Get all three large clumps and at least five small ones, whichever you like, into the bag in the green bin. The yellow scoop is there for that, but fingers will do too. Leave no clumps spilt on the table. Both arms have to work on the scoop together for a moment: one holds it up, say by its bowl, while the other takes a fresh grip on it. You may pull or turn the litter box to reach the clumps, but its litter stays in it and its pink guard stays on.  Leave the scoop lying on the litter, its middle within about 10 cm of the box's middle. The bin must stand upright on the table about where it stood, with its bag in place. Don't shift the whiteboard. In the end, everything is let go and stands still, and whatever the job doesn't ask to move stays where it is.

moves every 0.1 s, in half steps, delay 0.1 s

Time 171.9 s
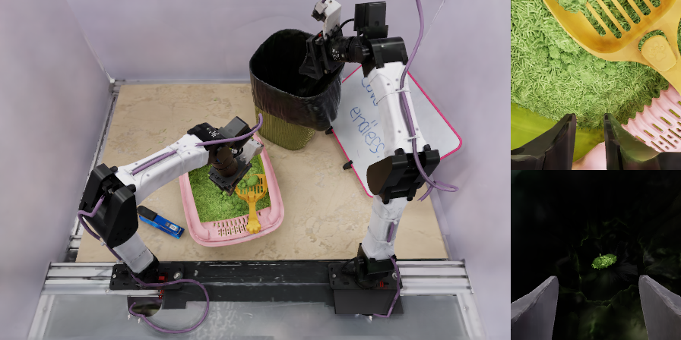C561 R534651416435548558567501574059 L481706346517598511577494436023

L498480501
L498486500
L500494502
hold
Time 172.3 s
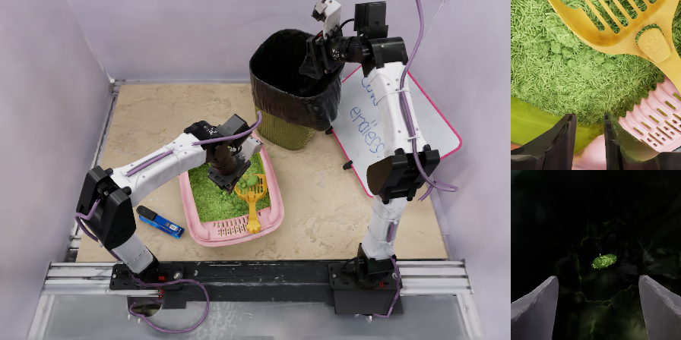C561 R534651416435548558567501574059 L481703346518598512577494437023

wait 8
L493520494498496501500
L487536486495492505500
L482554481492488506500
L477566476488484507500
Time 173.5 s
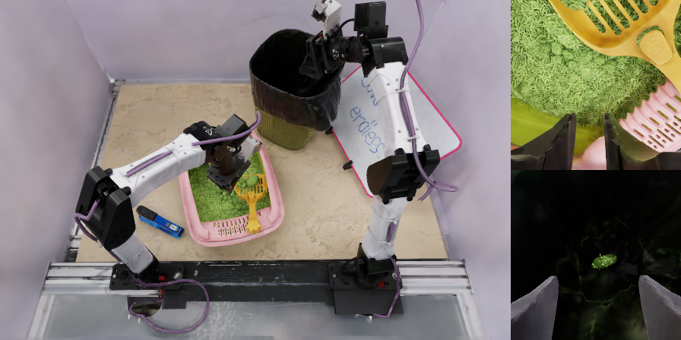C561 R534651416435548558567501574059 L480705345518598512578494438023

L480568479488482507500
L483570484490482508500
L489574487490484508500
L490580489489484510500
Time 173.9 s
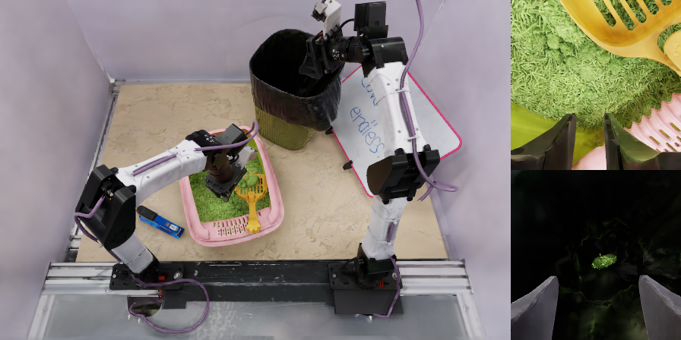C561 R534651416435548558567501574059 L478712343515599509582493444023

L492590492490488508500
L491594494492492506500
L493582494495494503500
L495566495
